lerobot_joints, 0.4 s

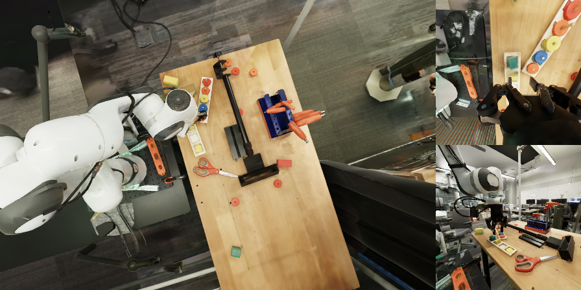R joints 14 -12 8 -162 0 149 108, 340 131 70, -1 -1 -100, 100 6 -1, 48. Camera 410 -55 1072, 1 6 -100, 97 -26 -1
{"j1.pos": 14.0, "j2.pos": -11.6, "j3.pos": 7.9, "j4.pos": -161.7, "j5.pos": -0.4, "j6.pos": 149.4, "j7.pos": 108.0, "grip.pos": 59}

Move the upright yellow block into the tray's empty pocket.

{"j1.pos": 14.1, "j2.pos": -15.4, "j3.pos": 6.2, "j4.pos": -165.3, "j5.pos": 1.4, "j6.pos": 149.8, "j7.pos": 104.7, "grip.pos": 60}
